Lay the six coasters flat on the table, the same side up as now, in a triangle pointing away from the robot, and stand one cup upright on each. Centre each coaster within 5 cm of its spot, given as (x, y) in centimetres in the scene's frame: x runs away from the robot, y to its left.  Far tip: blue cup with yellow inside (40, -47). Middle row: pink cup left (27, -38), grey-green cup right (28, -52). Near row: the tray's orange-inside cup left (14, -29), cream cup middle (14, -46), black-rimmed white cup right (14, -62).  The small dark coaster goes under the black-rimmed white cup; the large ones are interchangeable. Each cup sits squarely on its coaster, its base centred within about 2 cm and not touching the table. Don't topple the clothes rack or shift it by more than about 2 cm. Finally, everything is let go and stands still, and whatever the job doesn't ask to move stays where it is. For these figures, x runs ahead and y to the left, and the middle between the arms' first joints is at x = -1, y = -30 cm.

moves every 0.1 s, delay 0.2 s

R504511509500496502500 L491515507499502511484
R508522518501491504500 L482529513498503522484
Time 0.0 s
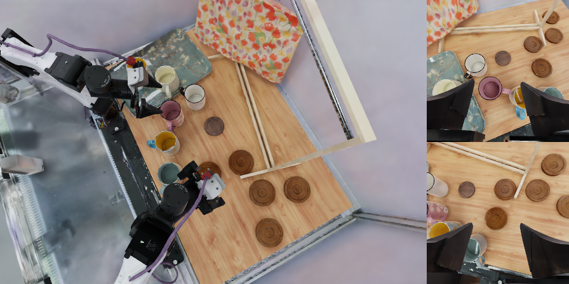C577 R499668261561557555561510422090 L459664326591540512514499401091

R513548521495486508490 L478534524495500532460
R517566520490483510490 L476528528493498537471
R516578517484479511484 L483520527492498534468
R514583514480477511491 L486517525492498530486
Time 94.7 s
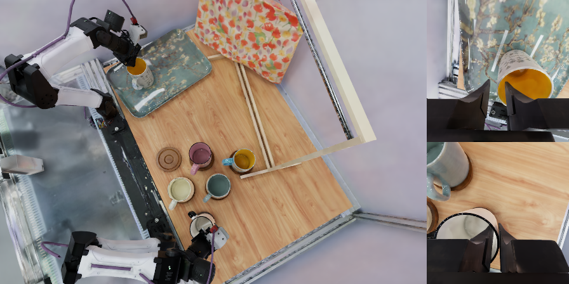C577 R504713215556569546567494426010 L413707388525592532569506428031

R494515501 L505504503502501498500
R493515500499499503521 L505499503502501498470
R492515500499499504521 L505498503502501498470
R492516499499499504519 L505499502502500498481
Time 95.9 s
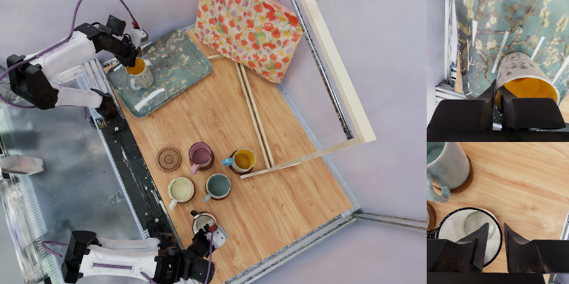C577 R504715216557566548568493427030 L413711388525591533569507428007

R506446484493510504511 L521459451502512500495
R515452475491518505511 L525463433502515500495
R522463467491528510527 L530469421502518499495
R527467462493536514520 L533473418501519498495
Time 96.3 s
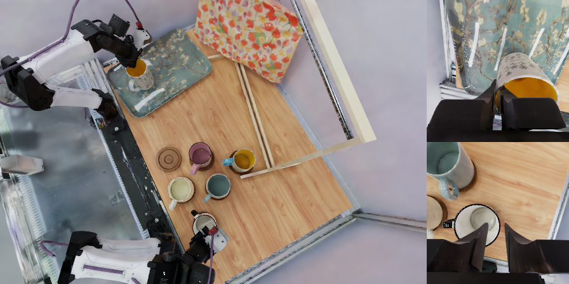C577 R503702214556570544567494426036 L419703380527591530559509420007

R529469463495540515533 L536477418500519496495
R530468464497543515520 L539479420499519495495
R529470468499540513516 L541481420498519495495
R527471472501536512500 L544482420497520495495
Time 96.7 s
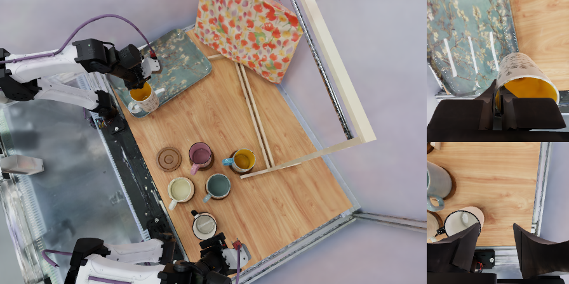C577 R513693204555580523544495410070 L431698351537591520529509405007

R525473477502528507500 L546484419497520494495
R523476480502523504500 L549485417497520493495
R513484485501516502500 L547488424497518492495
R505488489500511501500 L543490430496515493495
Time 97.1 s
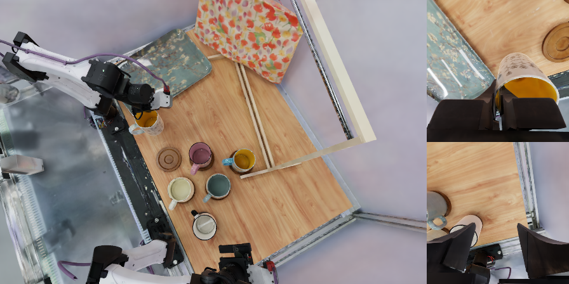C577 R524686197550586510518501402079 L442698325538592506498508400007

R500491493500508500500 L534492449497510494495
R499491494499506500500 L526491462497507495495
R501490495499505499500 L518488477497503495495
R501490495499505499500 L513485487497501495495
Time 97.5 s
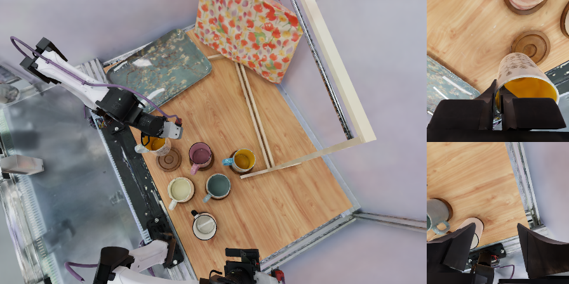C577 R526685195549587507511502401079 L452701305539592499479507402007

R502492495499504499500 L511482493497499495495
R501496496499503500500 L510482494497499495495
R500499498 L510482494497499495495
L510483494497499495495
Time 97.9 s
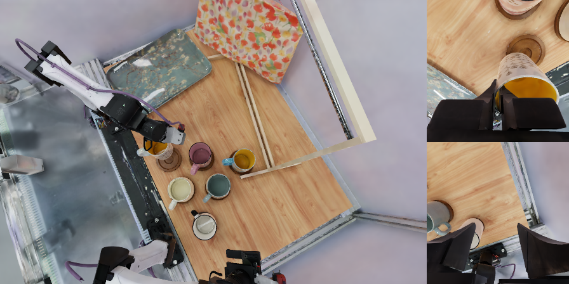C577 R526682194550586505507502400079 L453702302539592498477507403007

L508484495498499496495
L504490498
L500496500
L498501502
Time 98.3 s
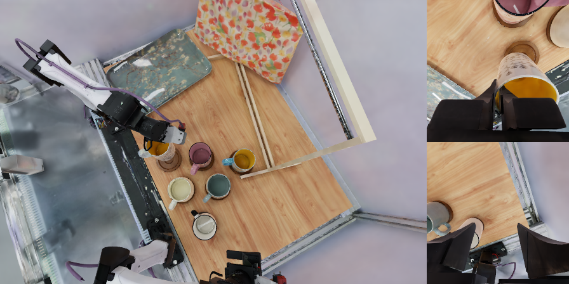C577 R526683194549587504506501400079 L456698301543590496478506403007

L497502503
L498501502
hold
hold
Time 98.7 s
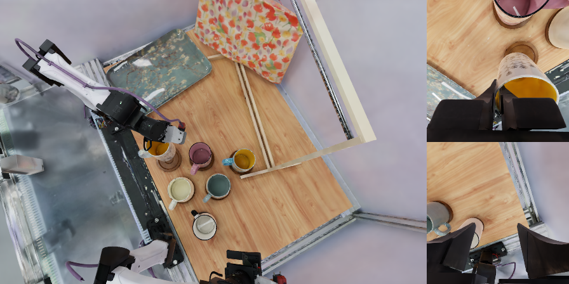C577 R526682194549587504506501400079 L456697301543590496478506403007

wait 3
L507508487498503498495
L513516474497505496495
L513526470498506497495
L511534473498506498495
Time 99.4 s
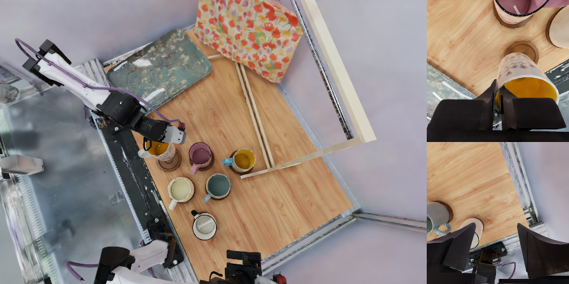C577 R526682194549587504506501400079 L456698300543590496478506403007

L506533486499504499495
L502529495500502500495
L501521498
L501516499
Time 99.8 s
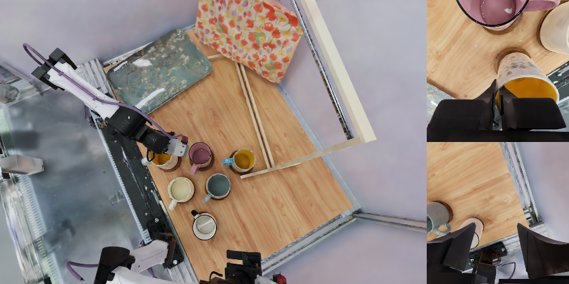C577 R526682194549587504506501400079 L458706293543590493472506404007

L501515500
L500514500
L500512501500501501495
L500511501
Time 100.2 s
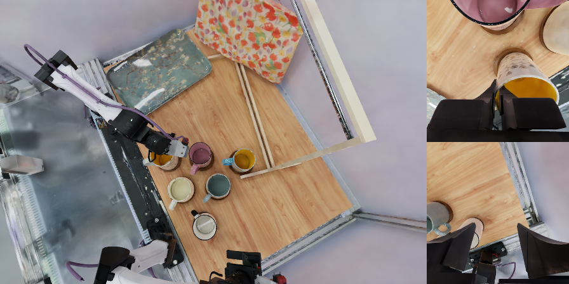C577 R526682194549587504506501400079 L458710293543590493472506404007

L499510501500501501525
L499509500500501501525
L498510501500501501522
L496511503502501503500
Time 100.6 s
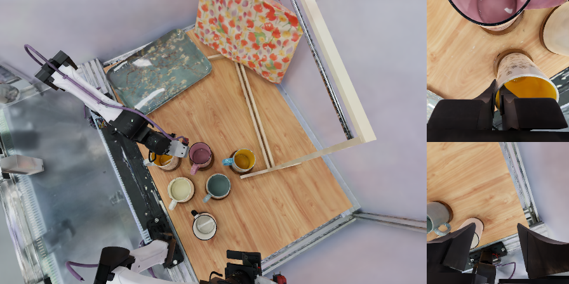C577 R526682194549587504506501400079 L459710292544590493472506404019

L495511504502501503500
L494511504502501503500
L494511504502501503500
L489496507504501505500
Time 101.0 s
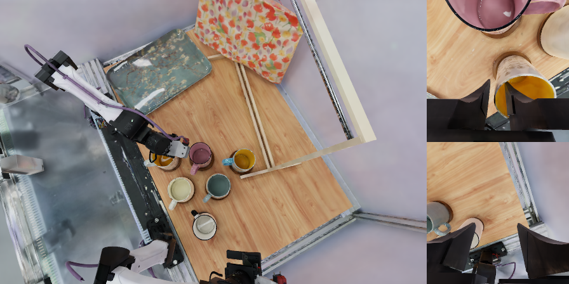C577 R526682194549587504506501400079 L459710292545589492472505404030

L486480509505501507500
L489460508504501505500
L494444505502500503500
L494444513500497500505
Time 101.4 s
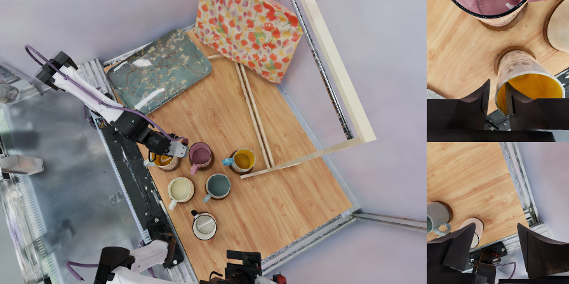C577 R526682194549587504506501400079 L457712294541591494472507404030

L492449523499494499505
L484457547499488498515
L482458565498481496512
L480460577497475494523
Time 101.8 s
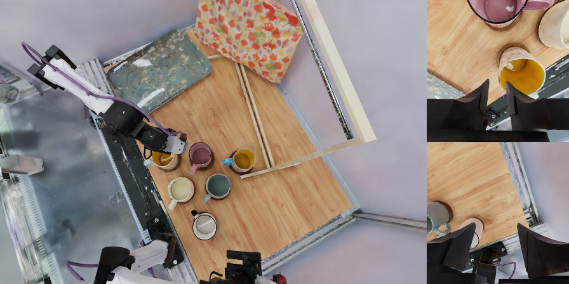C577 R526682194549587504506501400079 L457697296541591495474507404036

L475467583497471494515
L473476584498468495525
L474480583498467495516
L475482581498469495517
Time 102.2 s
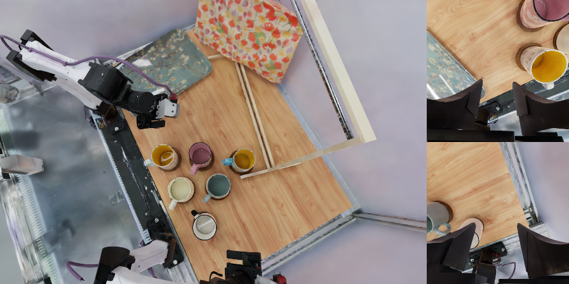C577 R526682194549587504506501400079 L453685318550587502499503400062

L476483579499471495507
L478485569499477496500
L480488559500484497500
L484491544501491499500
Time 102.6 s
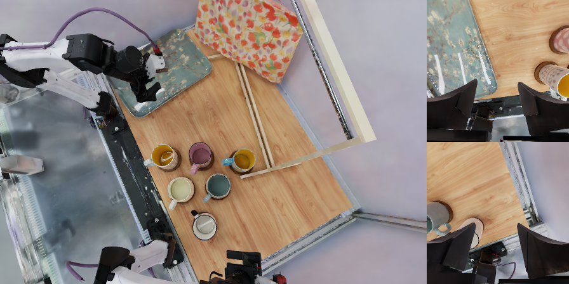C577 R526682194549587504506501400079 L446678345553583519536499407080

L487491534502496500500
L492491518
L495491508502503499500
L498491501501503499500
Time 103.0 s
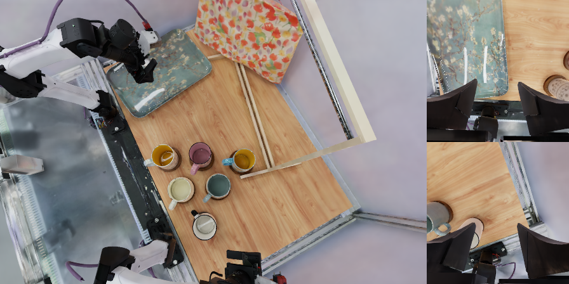C577 R526682194549587504506501400079 L441677360549582528550500414080

L499491500501503499500
L499491500
L499491500
L499492500
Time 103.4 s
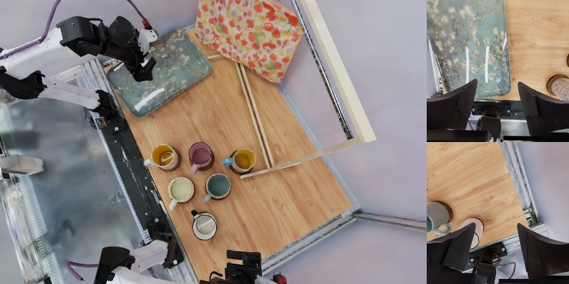C577 R526682194549587504506501400079 L441677361549582528549501413080

L499494501
L499497500
hold
hold
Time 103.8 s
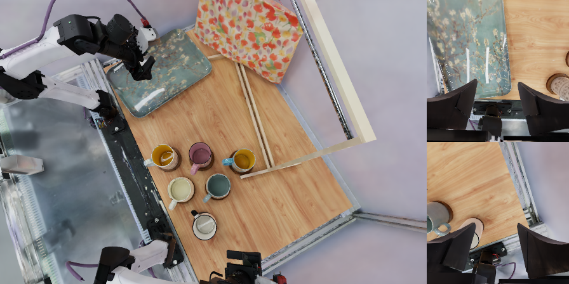C577 R526682194549587504506501400079 L441675361550582528547501412080

hold
hold
hold
hold
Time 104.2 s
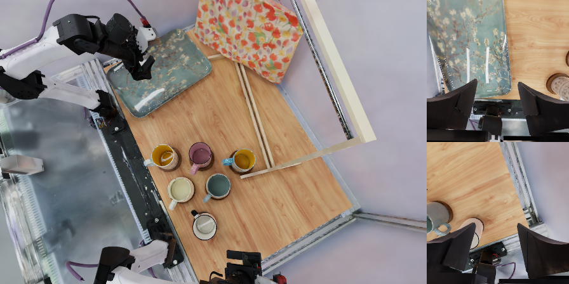C577 R526682194549587504506501400079 L440675361550582528548501412080

hold
hold
hold
hold
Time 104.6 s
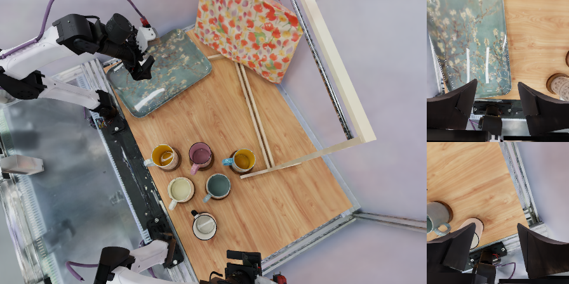C577 R526682194549587504506501400079 L440675361550582528548501412080

hold
hold
hold
hold
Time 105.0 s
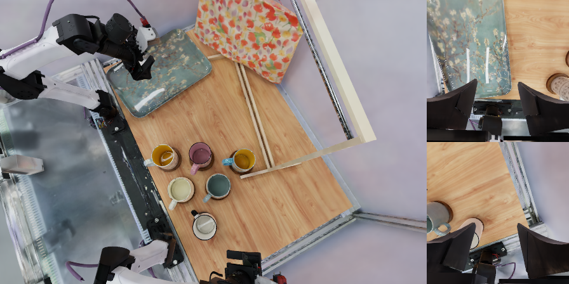C577 R526682194549587504506501400079 L440675361550582528548501412080

done
